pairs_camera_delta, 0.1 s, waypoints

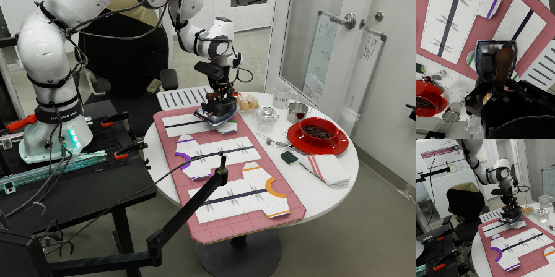R 48 -183 1506, -3 79 61, -72 -44 53, 26. Camera 894, 0 -81 -59

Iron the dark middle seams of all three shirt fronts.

position x=-1 y=-2 z=-44 rotation rx=-0.9 ry=-10.8 rz=-9.8 grip=-26
